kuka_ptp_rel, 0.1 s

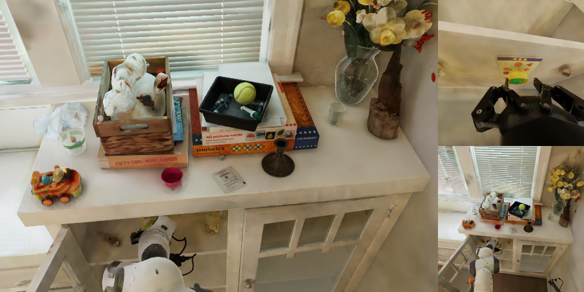R joints -2 67 4 -84 18 199 -17, 828 -18 44, 72 -3 -70, 6 100 1, 70. Camera 84 -11 1170, 67 -23 -71, -33 -94 0

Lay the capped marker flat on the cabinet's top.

PTP_REL {A1 -0.71, A2 -2.17, A3 0.83, A4 -3.89, A5 -0.63, A6 1.24, A7 0.01}
GRIP(70.0)
